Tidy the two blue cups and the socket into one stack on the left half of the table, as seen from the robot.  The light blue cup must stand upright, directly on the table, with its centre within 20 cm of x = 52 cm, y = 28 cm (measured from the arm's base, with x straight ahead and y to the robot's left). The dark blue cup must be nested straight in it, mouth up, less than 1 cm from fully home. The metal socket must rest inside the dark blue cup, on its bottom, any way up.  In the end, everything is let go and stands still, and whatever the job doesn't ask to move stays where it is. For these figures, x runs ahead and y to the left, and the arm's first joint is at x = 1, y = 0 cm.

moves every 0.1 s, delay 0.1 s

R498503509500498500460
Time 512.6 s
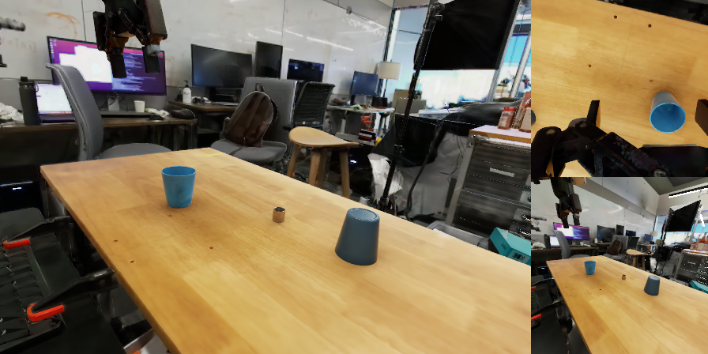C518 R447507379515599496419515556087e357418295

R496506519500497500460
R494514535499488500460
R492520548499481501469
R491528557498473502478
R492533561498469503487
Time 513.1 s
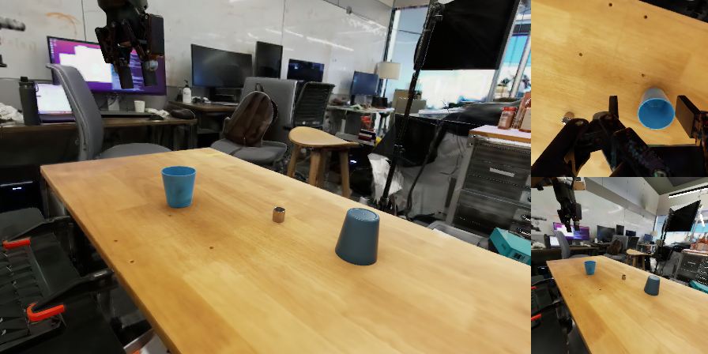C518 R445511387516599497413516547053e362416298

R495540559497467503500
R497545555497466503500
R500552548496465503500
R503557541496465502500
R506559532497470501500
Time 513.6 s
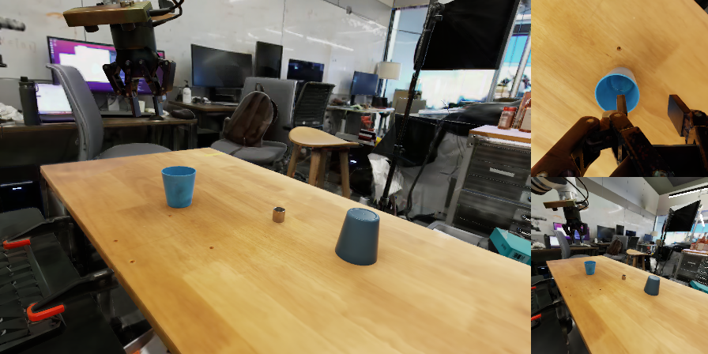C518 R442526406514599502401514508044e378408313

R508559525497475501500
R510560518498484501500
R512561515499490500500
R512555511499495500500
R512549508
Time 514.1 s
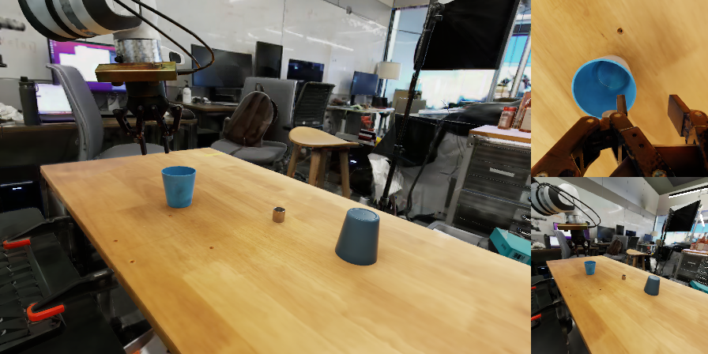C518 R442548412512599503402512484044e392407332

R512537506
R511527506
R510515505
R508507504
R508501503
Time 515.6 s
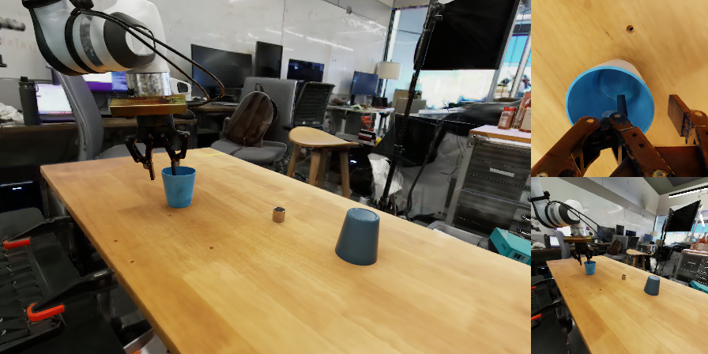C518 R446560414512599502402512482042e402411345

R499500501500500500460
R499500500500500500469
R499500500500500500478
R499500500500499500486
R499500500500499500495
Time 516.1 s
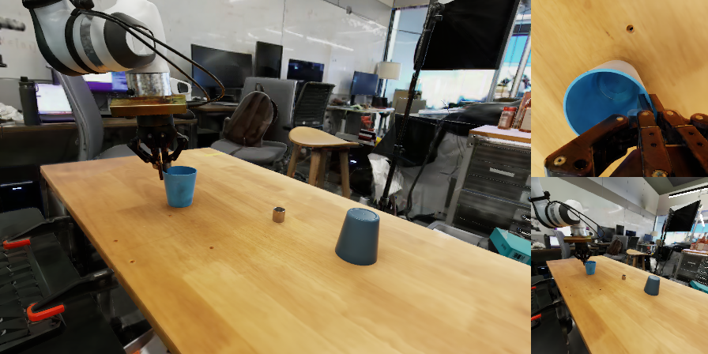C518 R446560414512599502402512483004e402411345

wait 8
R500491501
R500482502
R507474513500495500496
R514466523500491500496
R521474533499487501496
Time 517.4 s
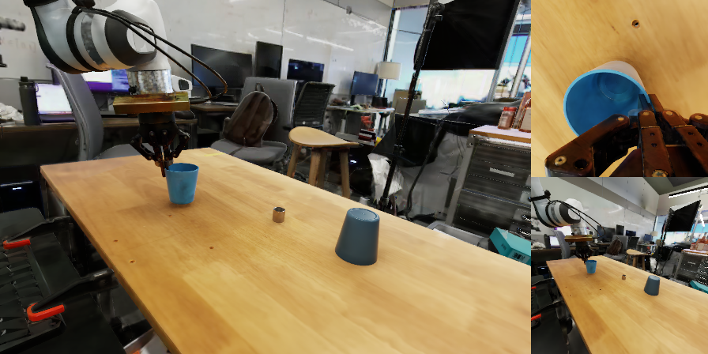C518 R447558416513599504403513479004e402411345

R525484540499485501496
R520503534498488502496
R514520526498492503496
R507528515497496503496
R504527508498499503496
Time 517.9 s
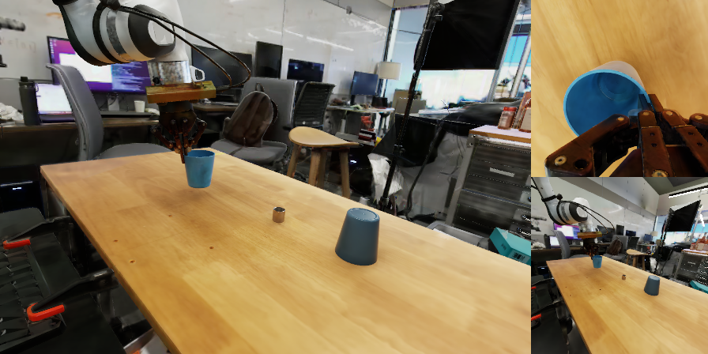C518 R454554427514599506408515464004e404412348

R504517506
R504508505
R505501504
R504500502
R504500501
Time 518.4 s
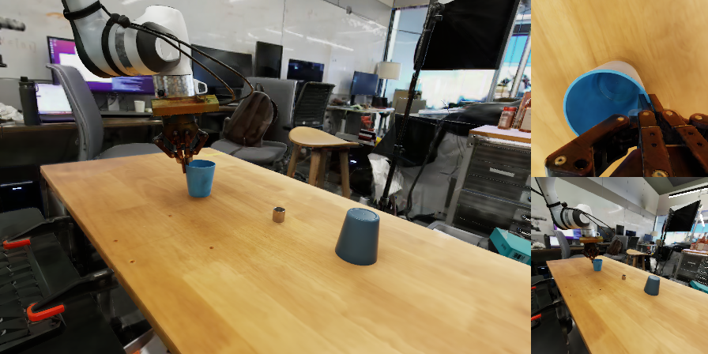C518 R454560429512599505408513463004e408415353

R504500501
R503500501500500500528
R503500500500500500528
R501500500500500500525
R500500500500500500516
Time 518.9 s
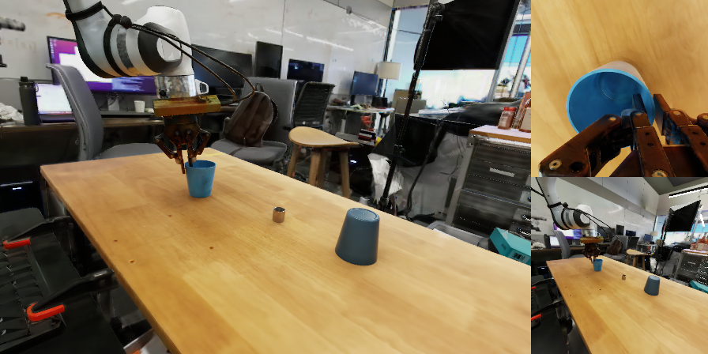C518 R455560429512599505408513463019e408415354

R499500500500500501508
hold
hold
hold
hold
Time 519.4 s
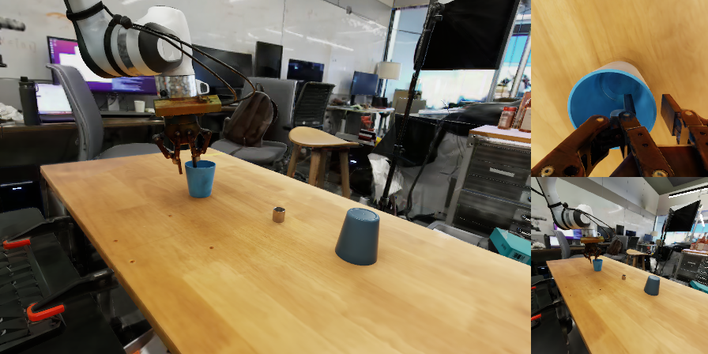C518 R455560429512599505408513463031e408415354

hold
hold
hold
R498488499
R497476498
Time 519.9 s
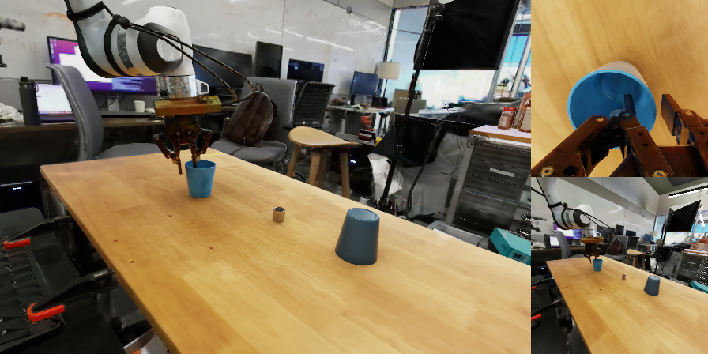C518 R455560429511599505408512463031e408415353

R503461493498500499500
R510447485496500498500
R532450472489499495540
R550458462483498493540
R567475455477497490540
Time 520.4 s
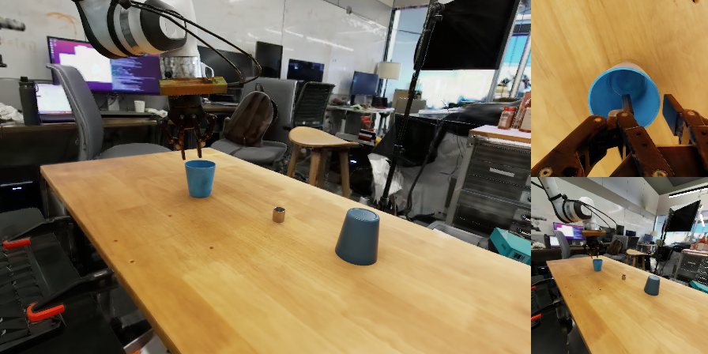C518 R460549427512599501408512462038e405413349

R578490453474496488540
R582500454472496487536
R584507457471496487528
R584509460471497486520
R585509462471497485511
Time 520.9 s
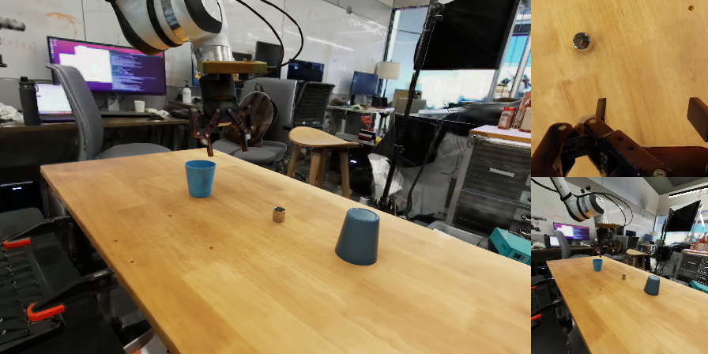C518 R485545409525593472412509453080e411415351

R586508463471497485500
R587506464471497484500
R588505465471497484500
R588504465471497483500
R581503469474497485500
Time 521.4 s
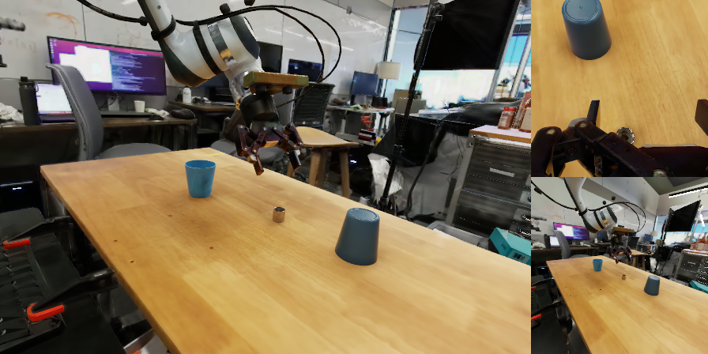C518 R514548393538573444416503446087e423426362

R575502473477497486500
R562500480483497489500
R552497486487497491500
R540494491492497493500
R532492494494498495500
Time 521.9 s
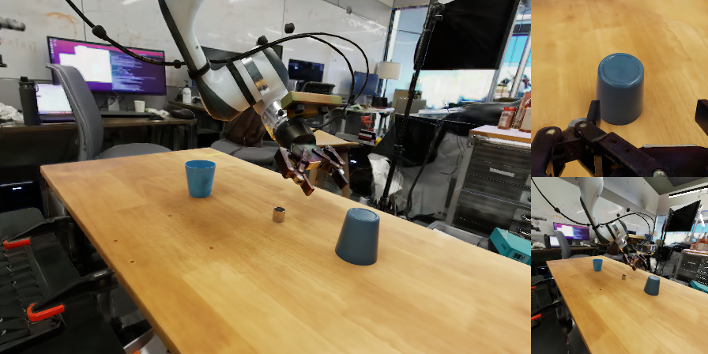C518 R536551382546555431417499444087e432438371

R523491497496498496500
R516492498497498496500
R511492499497498496500
R509493499497498496500
R508493500497498496500
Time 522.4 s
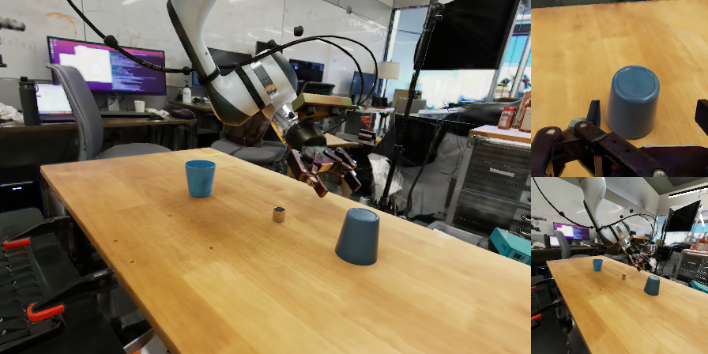C518 R541551381547553430417499444087e434441372

R508493500497498496500
R506495500498499497500
R504497500
R502499500
hold
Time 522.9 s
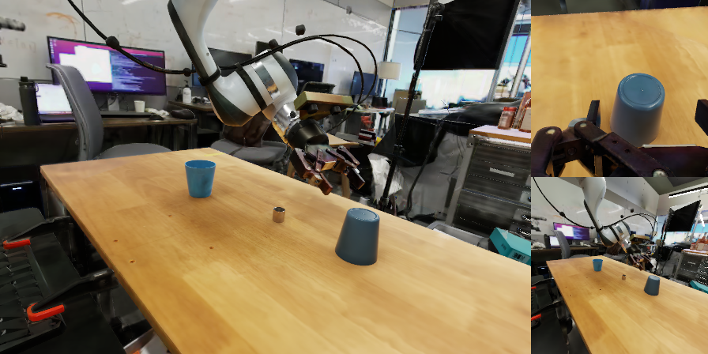C518 R543549381549551429418499442087e435442372

hold
hold
hold
R501507495
R503514491
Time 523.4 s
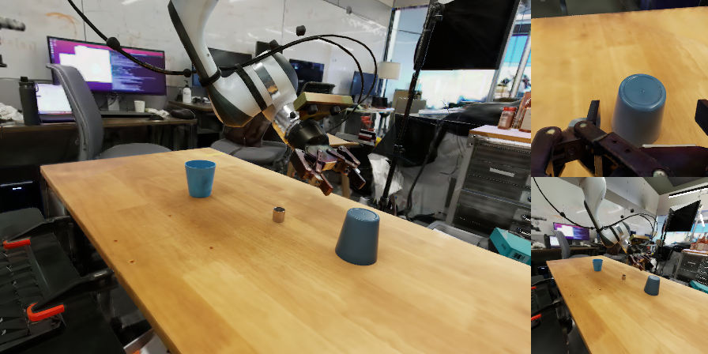C518 R543549381550550429418500443087e435442372

R509528482
R514540476
R518544475
R520542476
R518532483503499500500
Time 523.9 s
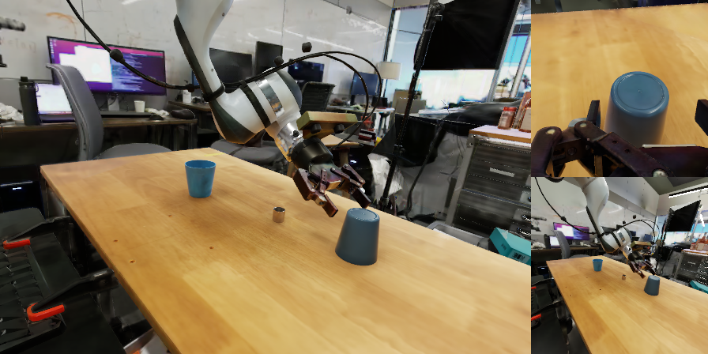C518 R545559373549548427417499444087e438446373

R515522489503499500500
R511513497503498500500
R507507502503498501500
R505504504503498501500
R503503504503498501500
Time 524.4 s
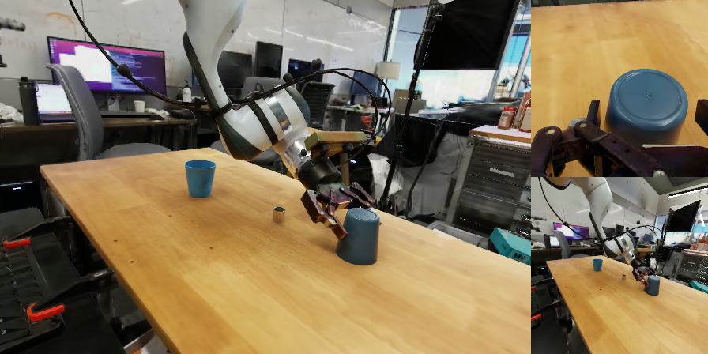C518 R549565368549548427417499444087e442451373

R503504503503498501500
R502504503503498501500
R502504501503499501500
R501502500
R500501499
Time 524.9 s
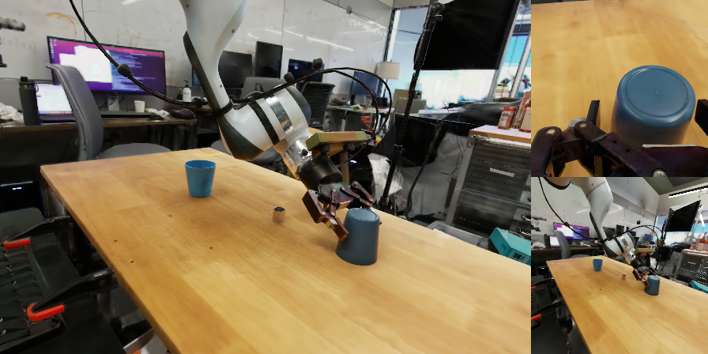C518 R550566369550550429418501443087e442451372

hold
R498500500
R497499500
R497499500
R497499500
R497499500
R497499500
R497499500
R498499500
R498499500
R498499500
R498499500
R498499501
R499498501
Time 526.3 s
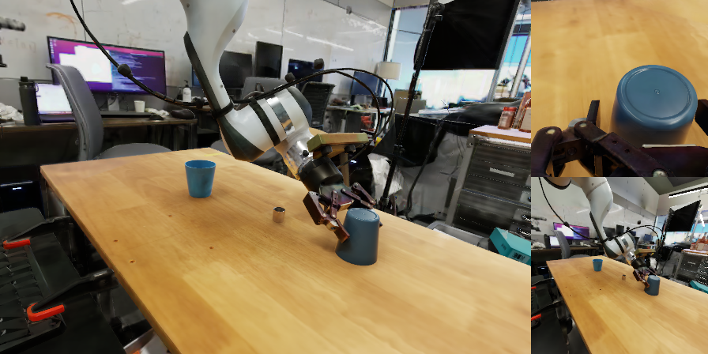C518 R550566369549550429418501443087e442451372

hold
hold
hold
hold
hold
R500501499499500501460
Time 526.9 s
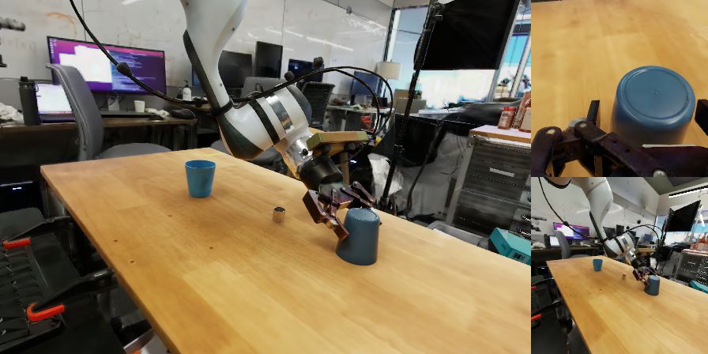C518 R550566369550550429418501443087e442451372

R500501500500500501460
R500501500500500500460
R500501500500500500460
R500501500500500500460
R500501500500500500460
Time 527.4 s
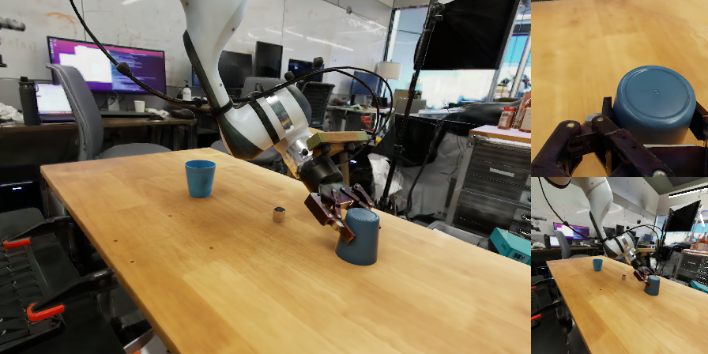C518 R550566369550550429418500443067e442451372

R500501500500500500460
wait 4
R499495500502500502490
R498489501505500504490
R496485503513500509490
R493482503521501515490
R490481504527501519490
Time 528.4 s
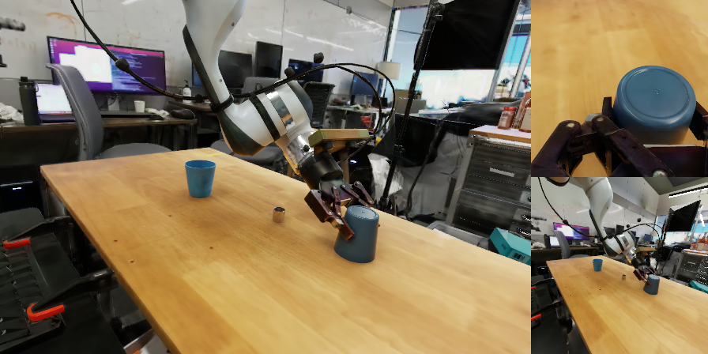C518 R549565371547556432418500443067e442448369

R487480503531500521490
R482483505533500522490
R478487508533500522490
R475493510533499522490
R475497512532499522490
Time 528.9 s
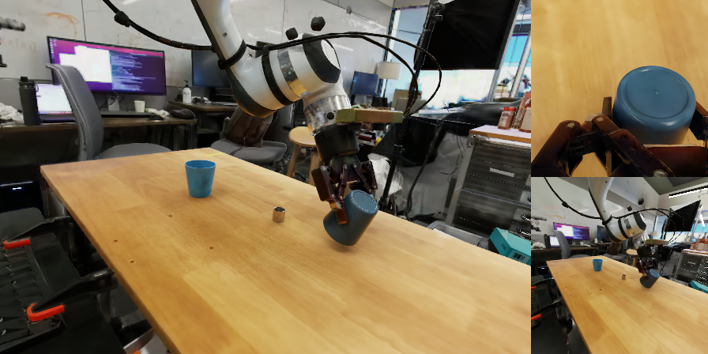C518 R545560374527588460417500444067e443435353

R475502512532499522490
R477505512532499522490
R479509512533500521490
R481511512533500521490
R482515511532500522490
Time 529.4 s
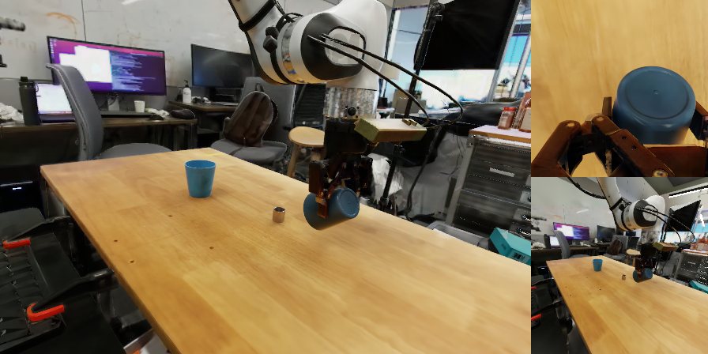C518 R536560379500600500418500443067e445431337

R484519512532500523490
R489522512531500522490
R496523513530500521490
R502521511526500518490
R506519510523500515490
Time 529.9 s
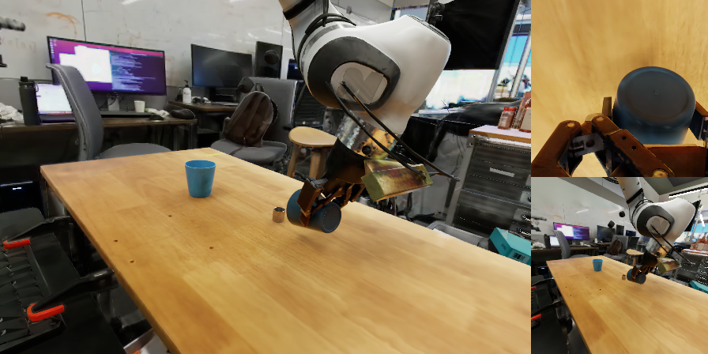C518 R528565381475590535418499443067e452437324

R508518509517501511490
R509517509512501508490
R508511508508501505490
R507506507505500504490
R506502505504500503490
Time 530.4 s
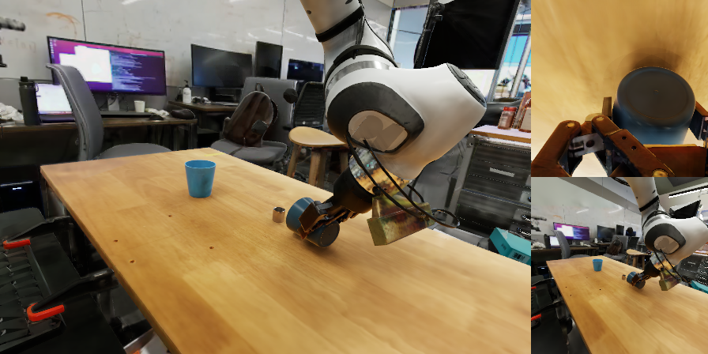C518 R528571382467581548418500443067e458447318

R505500502503500503490
R505501501503500502490
R504502500503500502490
R504503500503501502520
R503504499502501502520
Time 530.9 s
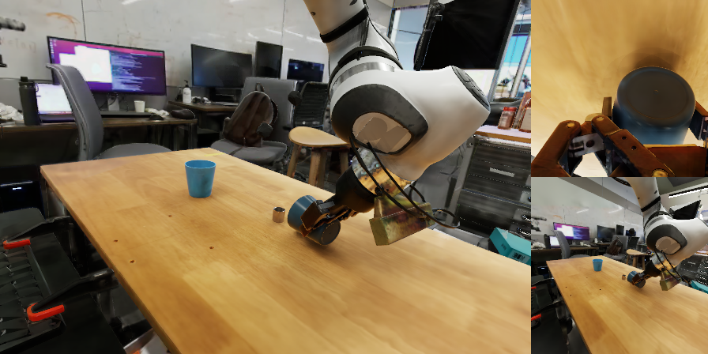C518 R529570384466580549418500443067e459448318

R502503498501501501520
R501502498500500500514
R500501499499500500505
hold
hold
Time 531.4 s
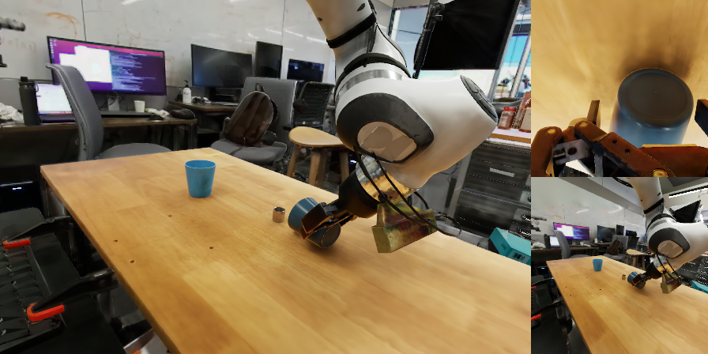C518 R530571383465579551417500444087e460450317

hold
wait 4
R499498500495500497500
R499497500491500494500
R498496502482500487500
R495496502474501482500
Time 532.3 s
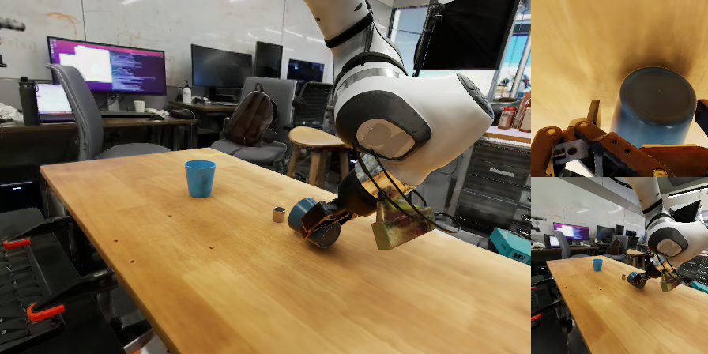C518 R530571384467581549418500443087e459449320

R490496502468500478500
R486494502465500476500
R485494501464500474500
R485494499465500474500
R486496499467500474500
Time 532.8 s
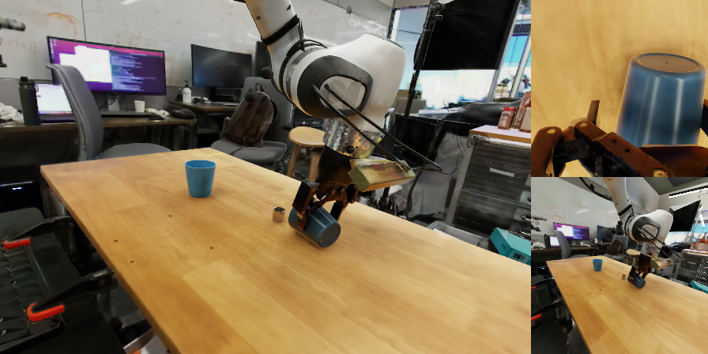C518 R530571387489599513418498443087e451438337

R487499500468500474500
R489502501472500476500
R490504502475500478500
R492505502481500482500
R494506499484500486500
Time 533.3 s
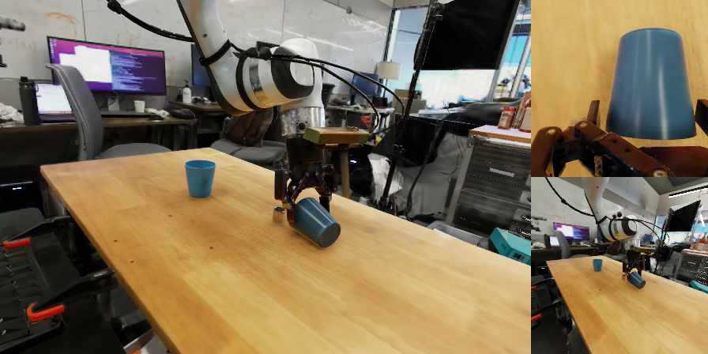C518 R527570389517595473418499443087e439433356

R496508497488500490500
R497510497490499493500
R498510498494499496500
R499510499496499497500
R500509500498499498500
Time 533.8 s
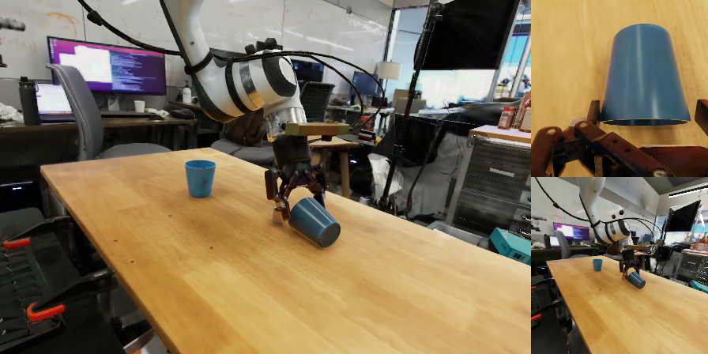C518 R525569388527588461417500444087e435434363

R500509500
R499509501
R498509501
R498508503
R499505504
